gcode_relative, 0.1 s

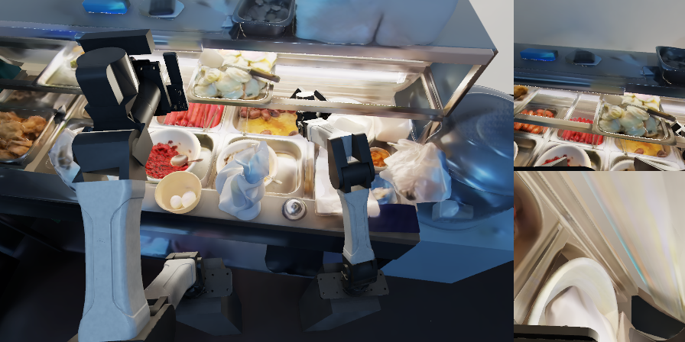R 603 -248 65, 80 -50 -35, 5 -52 85, 71. L 285 224 472, 98 0 -21, 0 -100 2, 74. Camera -164 47 842, 55 -1 -83, -4 -100 -2

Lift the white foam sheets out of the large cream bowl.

T1 G91 G1 X-1.1 Y-2.1 Z-3.7 A-1.1 B2.2 C1.4 S71.4
